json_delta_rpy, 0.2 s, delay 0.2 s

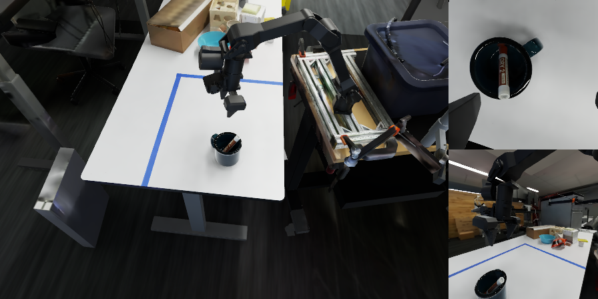R 434 133 230, 13 9 -99, 34 -94 -4, 86. Camera 372 798 909, 6 -58 -81, -99 -10 0

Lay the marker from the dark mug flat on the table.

{"arm": {"position": {"x": -5.3, "y": 12.6, "z": -19.3}, "rotation": {"roll": -0.8, "pitch": 3.4, "yaw": 1.8}}}
